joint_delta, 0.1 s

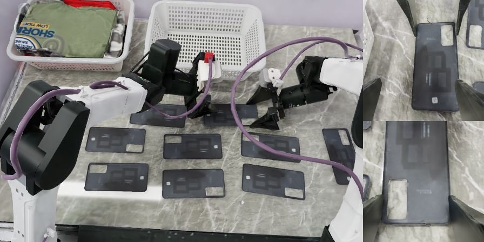R joints -4 130 86 -58 -63 -101, 388 -196 19, -2 90 -43, 100 2 -2, 75. L joints -33 124 81 12 47 31, 401 -78 92, 10 -93 -35, -99 -6 -12, 85. Camera 9 12 702, 46 0 -89, 1 -100 0

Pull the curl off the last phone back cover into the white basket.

R503502492515485500488 L505494476509524514501
